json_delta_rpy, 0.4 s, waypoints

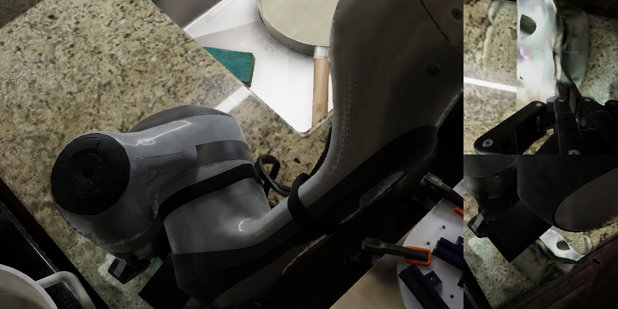R 455 -339 84, -13 -4 -99, 98 16 -14, 9. Camera 546 -98 877, -29 -32 -90, -74 68 0

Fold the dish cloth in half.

{"arm": {"position": {"x": -2.0, "y": 2.8, "z": -12.8}, "rotation": {"roll": 0.4, "pitch": 3.7, "yaw": 0.0}, "grip": 0.00}}
